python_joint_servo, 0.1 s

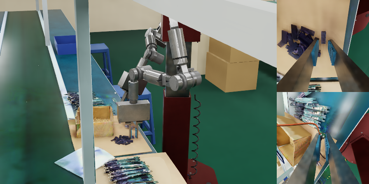R joints 124 -94 -14 75 6 -65 -19, 264 -15 62, 43 22 -87, -70 -53 -48, 8. L joints -79 -75 143 -104 0 84 23, 197 275 21, 0 -1 -100, -98 -21 0, 20. Torso joints 272. Base. Camera 131 1939 845, 2 -94 -34, -100 -3 0
right.servo_j([2.167, -1.641, -0.246, 1.308, 0.098, -1.126, -0.340])
right.gripper.move(0.008)
left.servo_j([-1.371, -1.307, 2.498, -1.808, 0.004, 1.472, 0.403])
left.gripper.move(0.020)
torso.move(0.272)
base.move(0.000, 0.000, 0.000)

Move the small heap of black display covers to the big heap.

right.gripper.move(0.002)
left.servo_j([-1.372, -1.306, 2.498, -1.850, 0.004, 1.509, 0.402])
